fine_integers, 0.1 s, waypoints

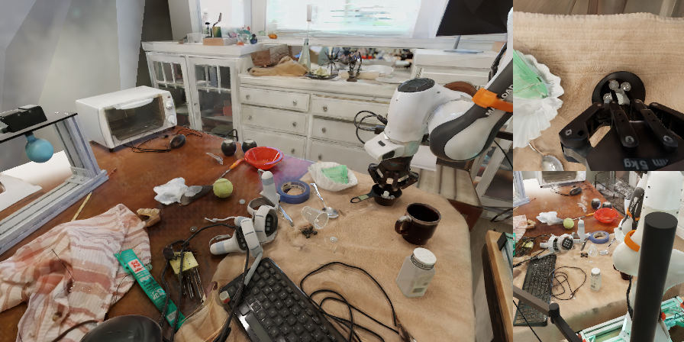R 386 -229 40, -1 -25 -97, -100 -1 1, 17. Camera 380 533 506, 46 -72 -52, -85 -53 -1
38557,-22872,3999,20970,-20756,2533,1713

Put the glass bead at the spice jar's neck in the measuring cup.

38783,-22962,4402,20934,-20787,2701,0
